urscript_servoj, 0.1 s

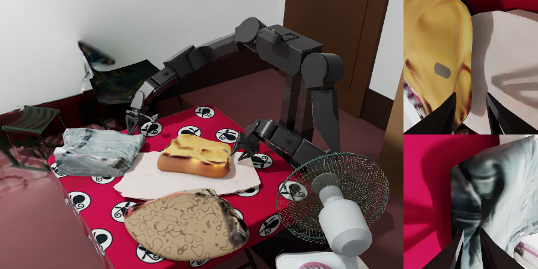R joints -38 50 49 -67 46 28 -24, 544 -380 47, 62 35 -70, 60 37 71, 21. L joints 17 -28 -49 124 -10 -66 -59, 274 48 69, 46 -35 -81, -63 52 -58, 39. Camera 1260 1243 1230, -46 -68 -56, -83 56 0
servoj([-0.6705, 0.8672, 0.8481, -1.1719, 0.7944, 0.4880, -0.4124]) # right
rq_move(202) # right
servoj([0.2889, -0.4849, -0.8530, 2.1708, -0.1698, -1.1553, -1.0284]) # left
rq_move(157) # left

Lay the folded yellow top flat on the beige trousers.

servoj([-0.6560, 0.9472, 0.8322, -1.2605, 0.7440, 0.5198, -0.4074]) # right
rq_move(179) # right
servoj([0.3142, -0.4465, -0.8874, 2.0925, -0.2430, -1.1298, -0.9561]) # left
